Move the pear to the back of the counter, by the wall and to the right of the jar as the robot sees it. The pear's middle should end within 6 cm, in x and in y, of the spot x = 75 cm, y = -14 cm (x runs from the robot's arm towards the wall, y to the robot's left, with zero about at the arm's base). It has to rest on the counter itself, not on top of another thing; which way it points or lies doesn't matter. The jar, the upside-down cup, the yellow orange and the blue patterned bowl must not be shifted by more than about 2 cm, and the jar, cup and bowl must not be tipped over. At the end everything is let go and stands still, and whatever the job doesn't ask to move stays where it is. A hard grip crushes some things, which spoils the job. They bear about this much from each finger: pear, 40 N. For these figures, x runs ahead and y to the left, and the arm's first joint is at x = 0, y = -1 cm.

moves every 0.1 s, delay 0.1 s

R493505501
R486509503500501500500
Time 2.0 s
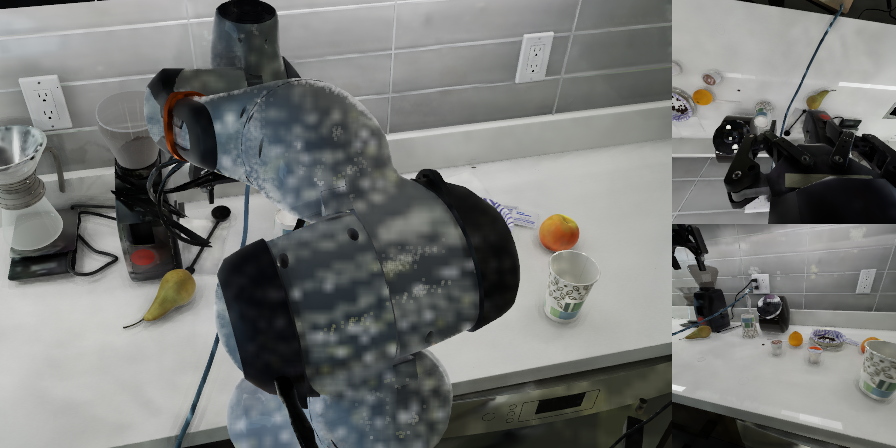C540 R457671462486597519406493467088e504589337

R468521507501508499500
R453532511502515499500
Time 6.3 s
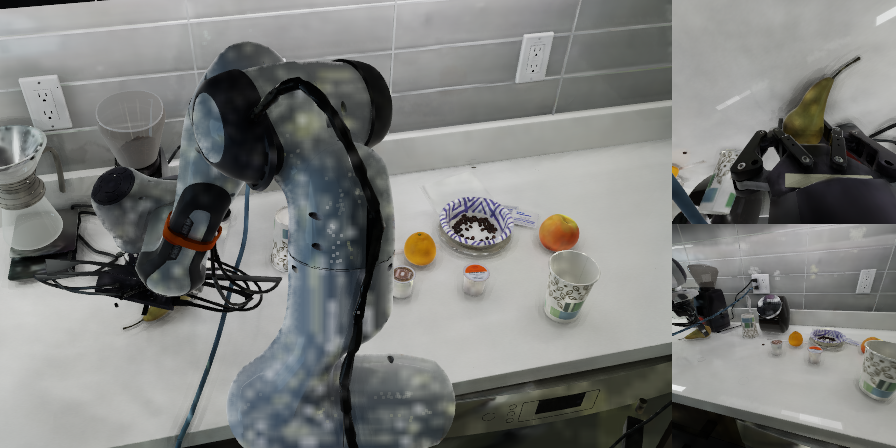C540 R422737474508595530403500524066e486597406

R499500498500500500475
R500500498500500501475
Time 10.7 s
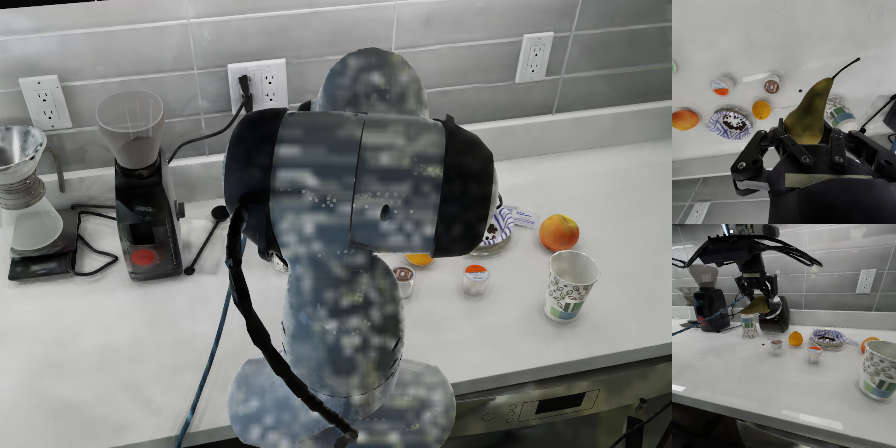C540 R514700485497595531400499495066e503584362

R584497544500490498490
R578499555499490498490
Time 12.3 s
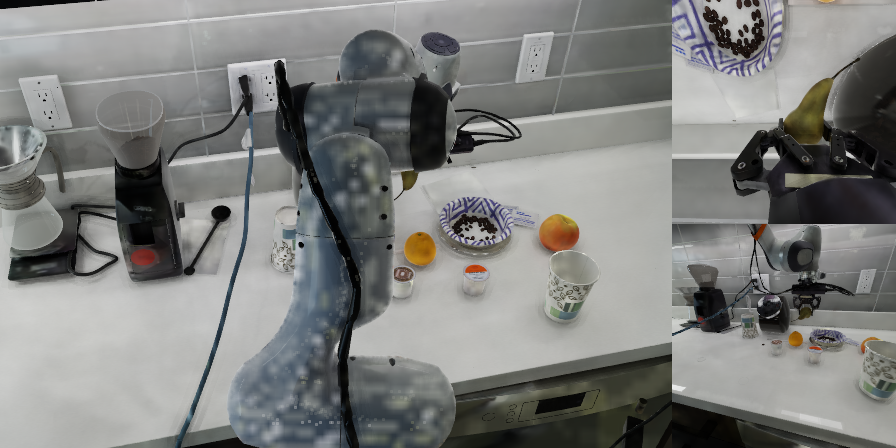C540 R534721553494595530402500478066e505615428

R506536519
R505525516
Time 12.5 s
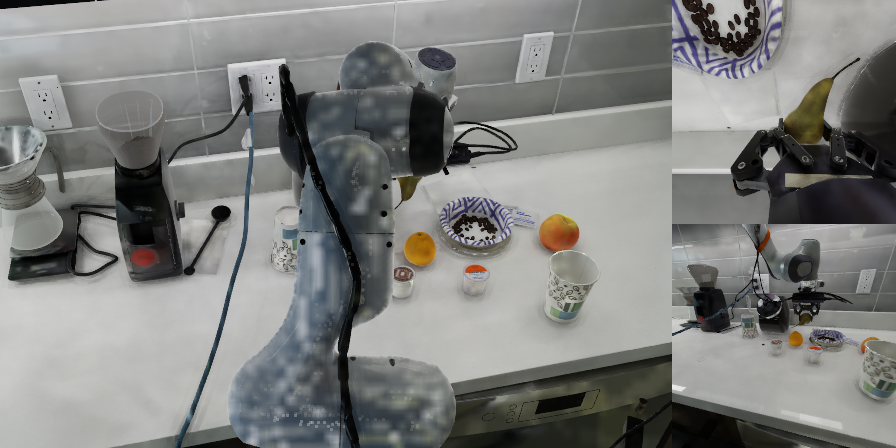C540 R534729554494596529402500479066e505620431

R503519515
R502515514
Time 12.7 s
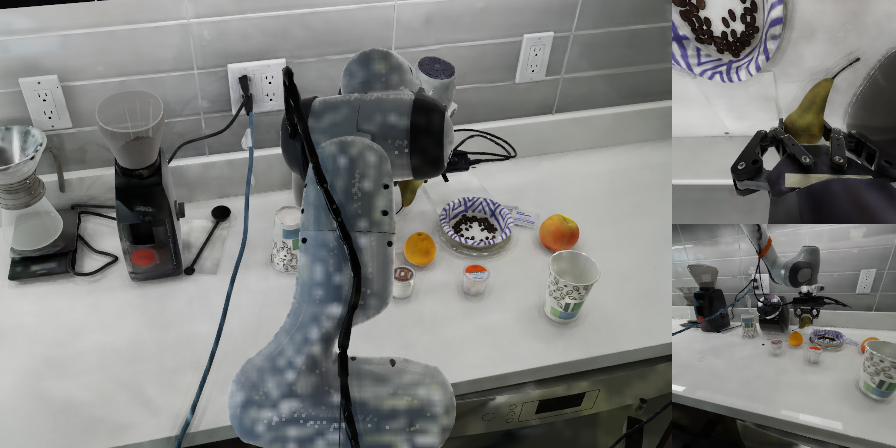C540 R535733555494596529402500480066e506622433

R502513514
R502509513
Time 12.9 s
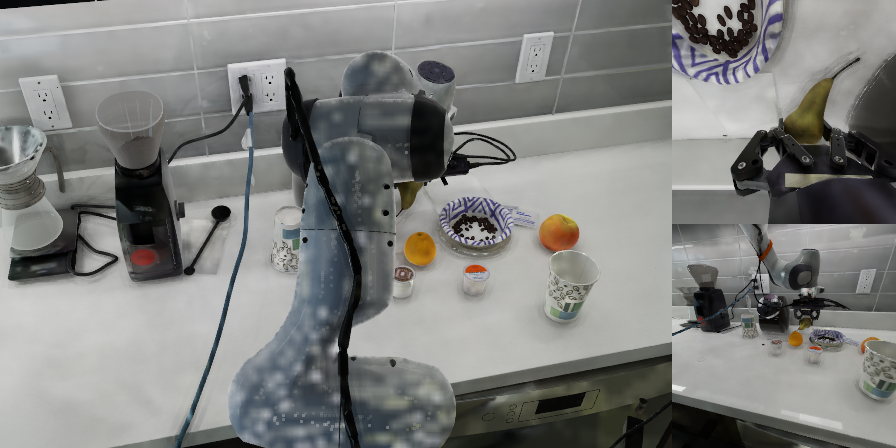C540 R535735555494596529402500480066e506623434

R502506513
R502504512
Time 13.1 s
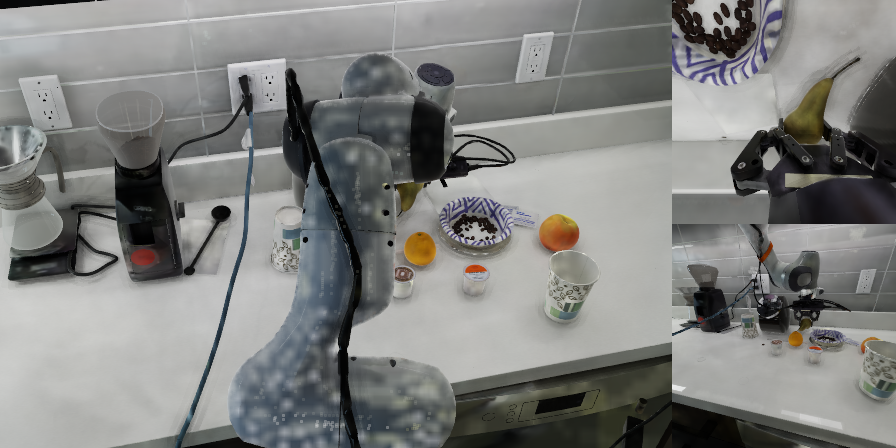C540 R535736555494596529402500480066e506624434

R502503512
R502503512
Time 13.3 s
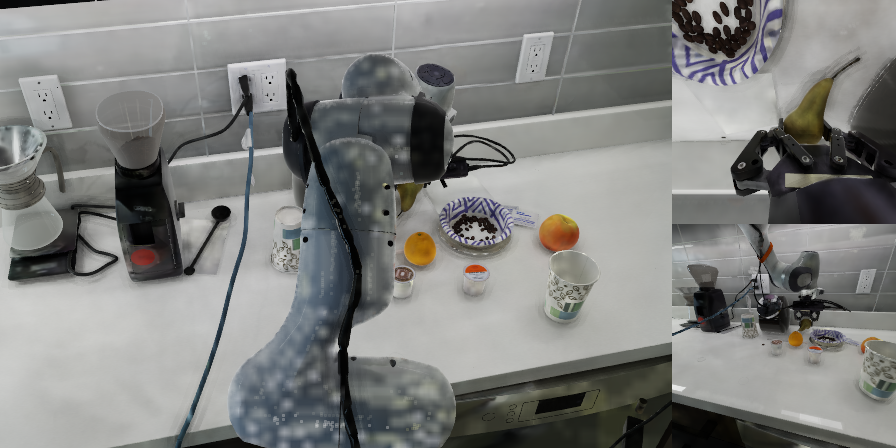C540 R535736555494595529402500480066e506624434

R502503512
R502503510
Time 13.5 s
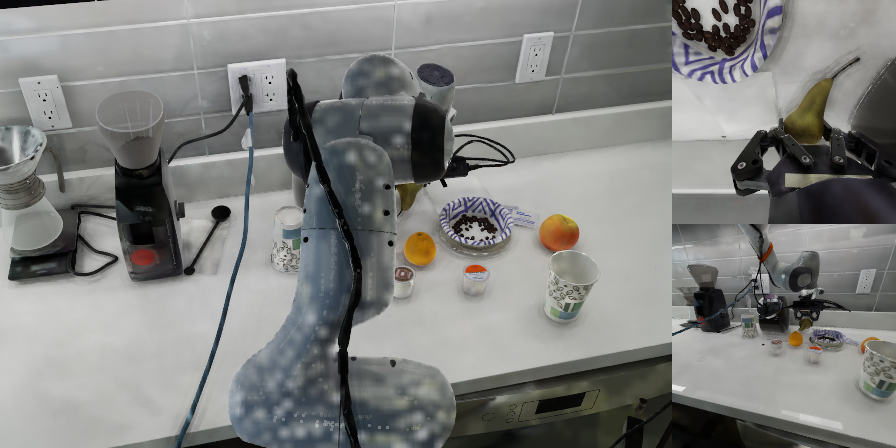C540 R535736556494595530402500480066e506625434

R502503507
R502502504
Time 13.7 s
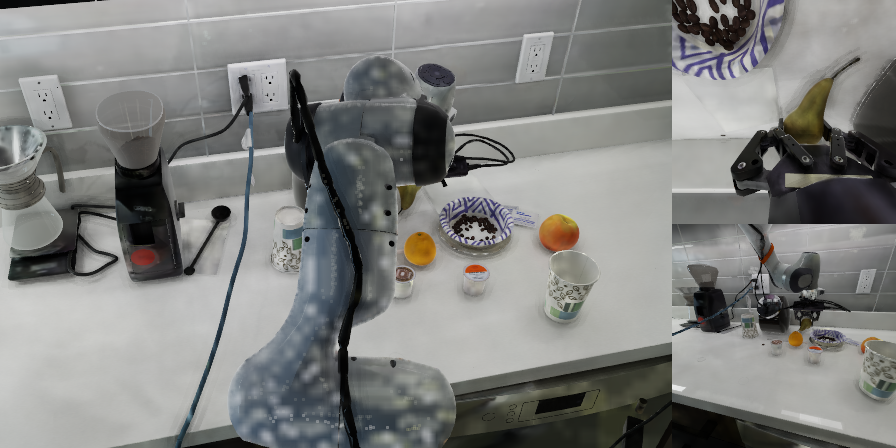C540 R535736557494595531402500480066e507626435

hold
hold
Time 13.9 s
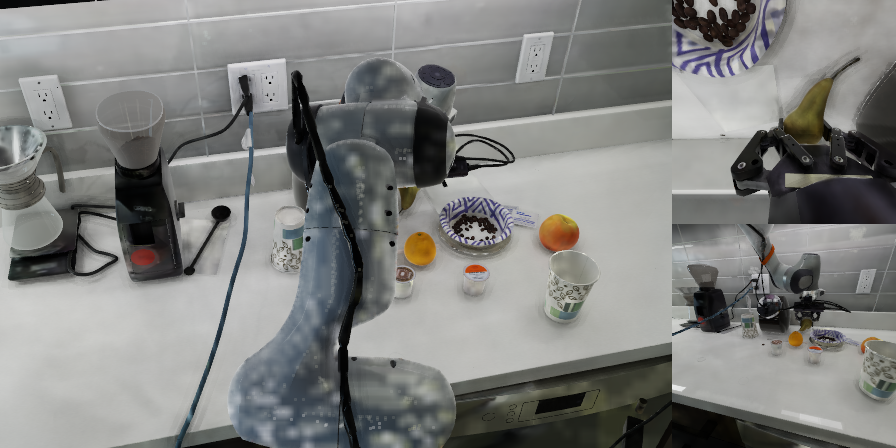C540 R535737558494595531402500480066e507627435

R500499498
R500499497
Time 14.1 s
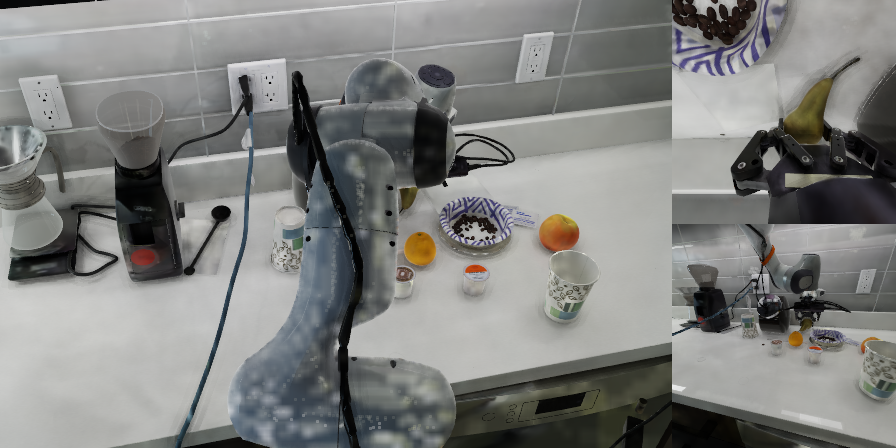C540 R535737559494595531402501480066e507627436

R500499497
R500499497
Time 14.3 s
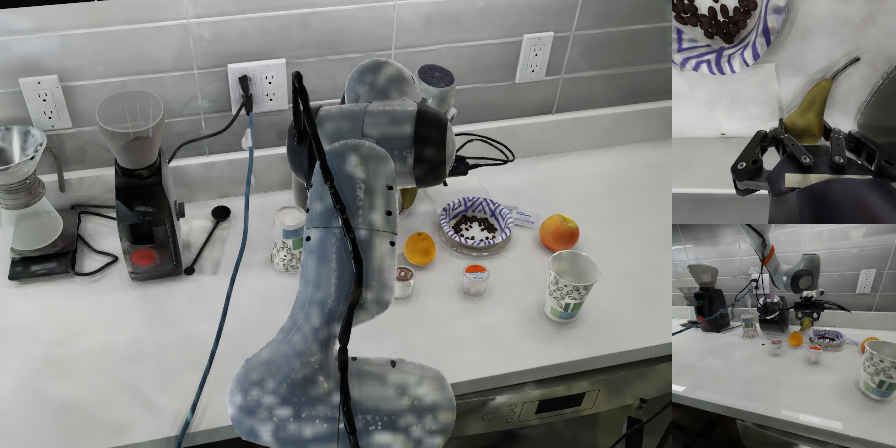C540 R536737559494595531402501480066e507627436

R500499497
R500499497
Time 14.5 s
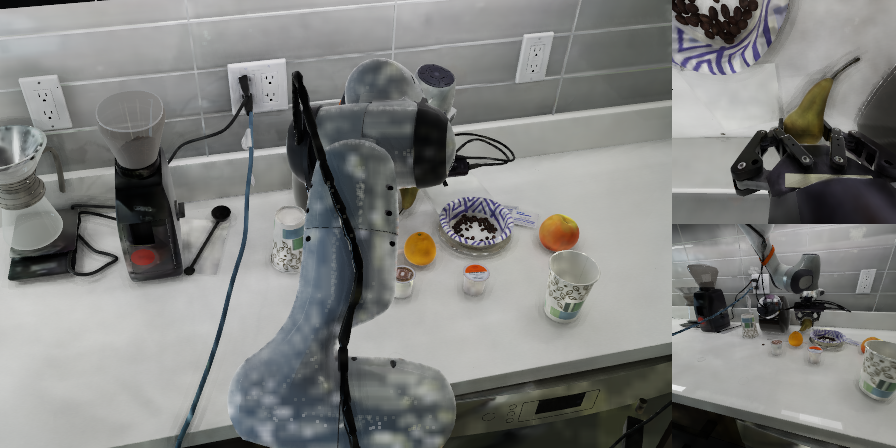C540 R536737559495595531402501479066e507627436

R499499497
R499499498
R499499498
R499499498
R499499498
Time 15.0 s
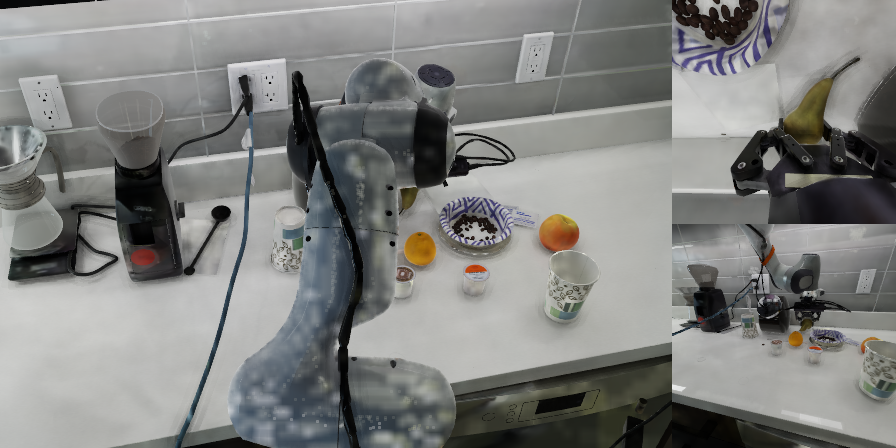C540 R536737559495595531402501480066e507627436

R499499498
R499499498
R499499498
R499498498499500500523
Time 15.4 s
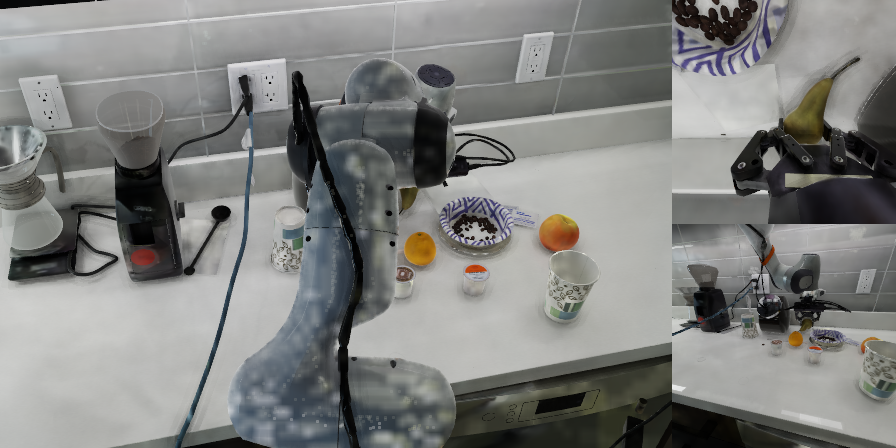C540 R536737558495595531402501480066e507627436

R499498498500500500523
R499498498500500500523
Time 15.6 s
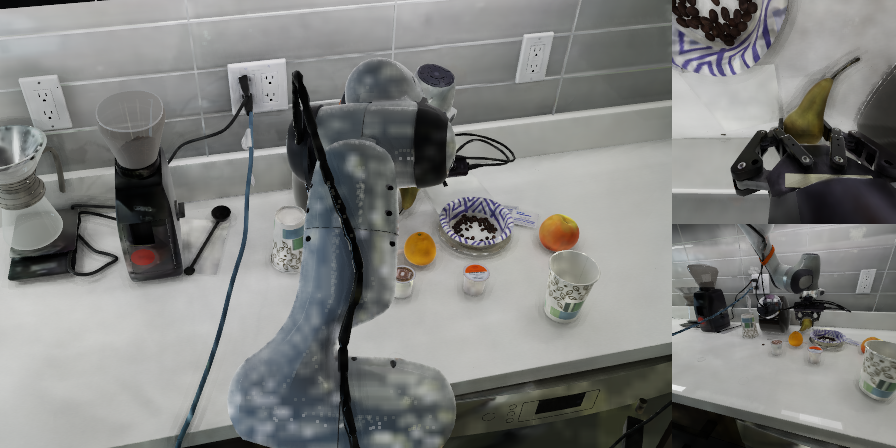C540 R536737558495595531402501480069e507627435

R499499498499500500515
R500494498499500500506
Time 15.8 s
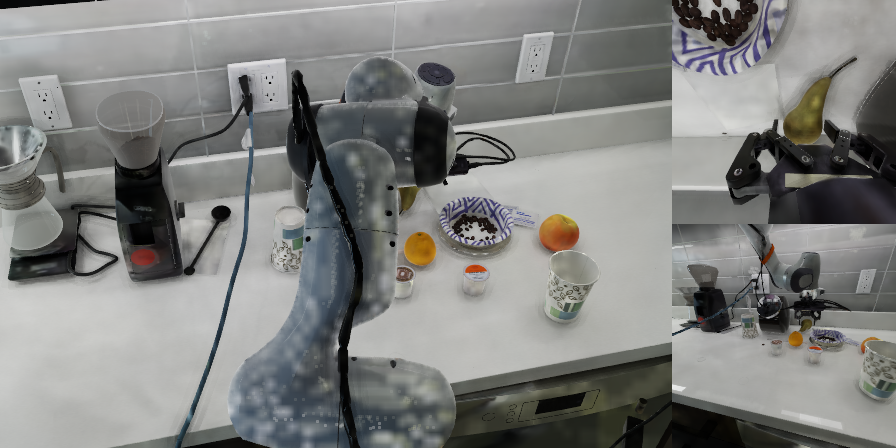C540 R536736558495595531402501480085e507626435

R500488498
R500470498
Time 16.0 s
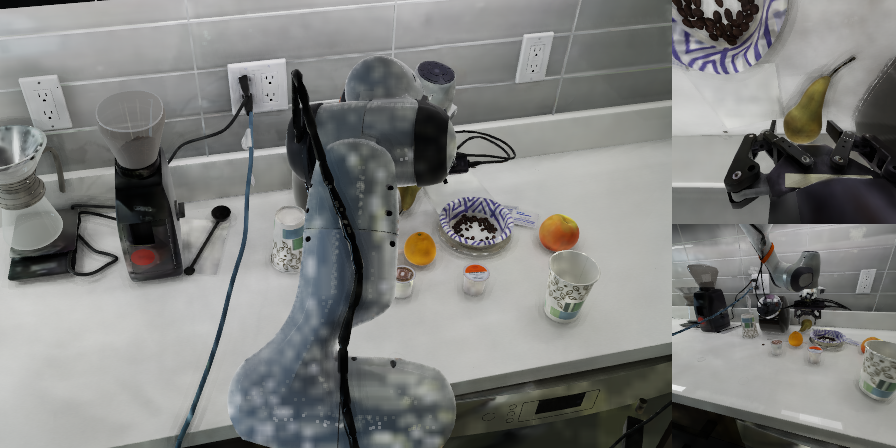C540 R536734559495595531402501480088e507625435

R499454497
R502442491
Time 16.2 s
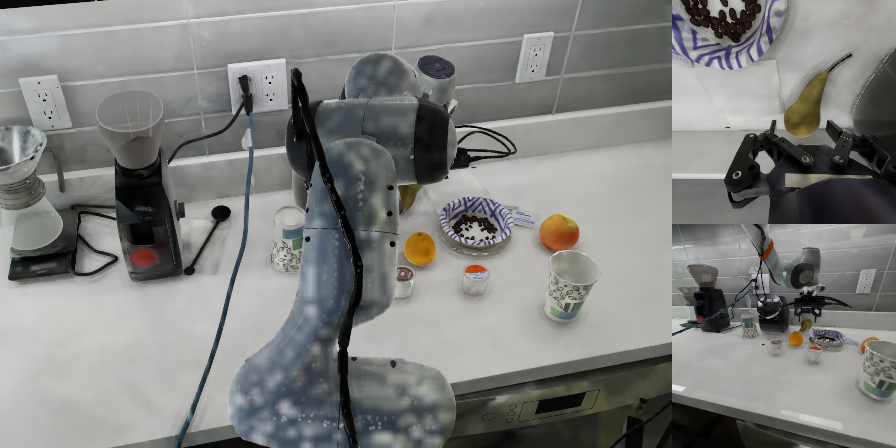C540 R536730559495595532402501480088e507623434

R504436485
R507445478
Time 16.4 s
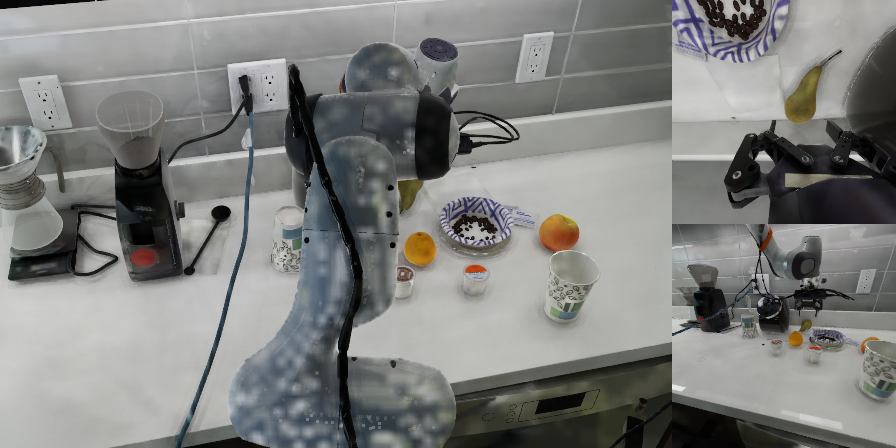C540 R536721559495595532402501480088e507619431

R508456472
R506473474
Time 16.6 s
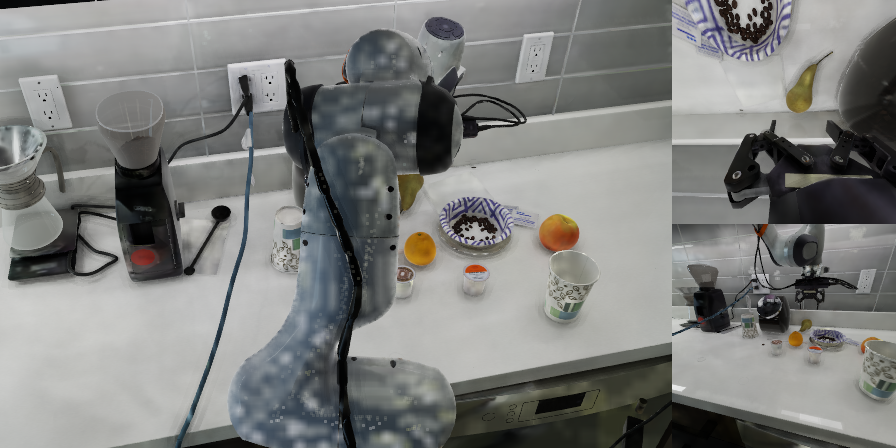C540 R537711557495594532402501480088e507614427

R504485478
R502496485
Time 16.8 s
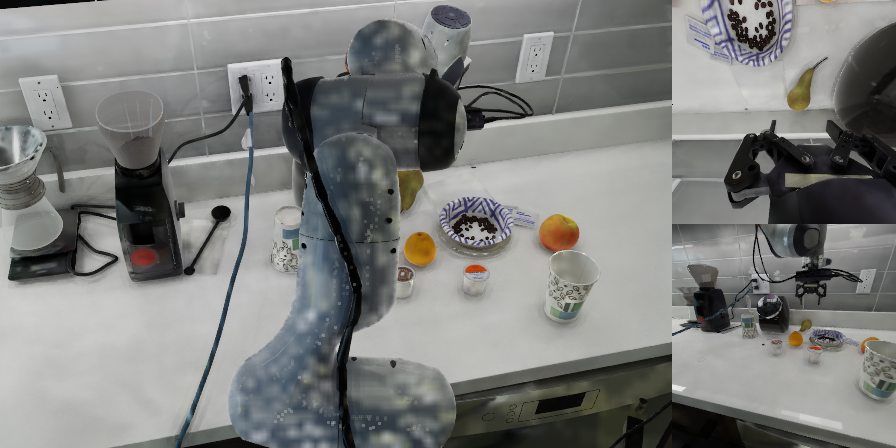C540 R539705554495595532402501480088e507610424

R500503491
R500505495
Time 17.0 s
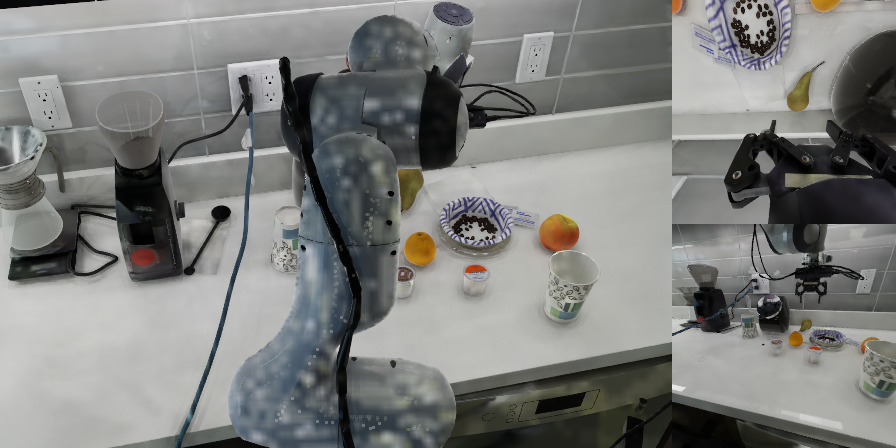C540 R539703552494595532402501481088e507608422

R500506498
R501504499
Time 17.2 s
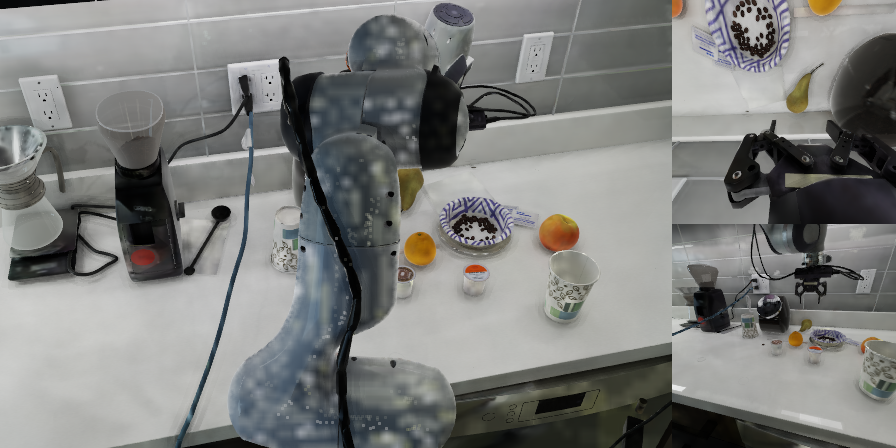C540 R539704551494595531402500481088e507608422

R501503500
R501503500
